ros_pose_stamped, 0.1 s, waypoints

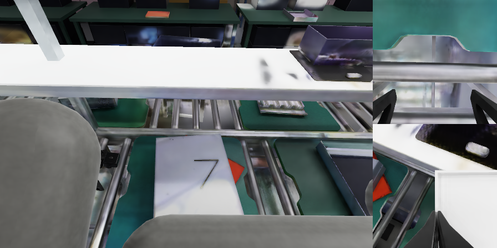R 430 -451 417, 64 31 -71, 42 -91 -1, 3. L 386 350 61, 0 -29 -96, -100 0 0, 85. Base. Camera 64 62 666, 70 0 -71, 1 -100 1
right_pose: {position: {x: 0.4300, y: -0.4514, z: 0.4173}, orientation: {x: -0.902, y: -0.200, z: -0.373, w: 0.087}}
right_gripper: {position: 0.0027}
left_pose: {position: {x: 0.3862, y: 0.3500, z: 0.0610}, orientation: {x: 0.700, y: -0.699, z: 0.103, w: 0.105}}
left_gripper: {position: 0.0848}
base: {forward: 0.0000, left: 0.0000, turn_left: 0.000}

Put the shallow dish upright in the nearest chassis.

right_pose: {position: {x: 0.4181, y: -0.4952, z: 0.3956}, orientation: {x: -0.902, y: -0.200, z: -0.373, w: 0.087}}
right_gripper: {position: 0.0000}
left_pose: {position: {x: 0.3862, y: 0.3500, z: 0.0610}, orientation: {x: 0.700, y: -0.699, z: 0.101, w: 0.106}}
left_gripper: {position: 0.0857}
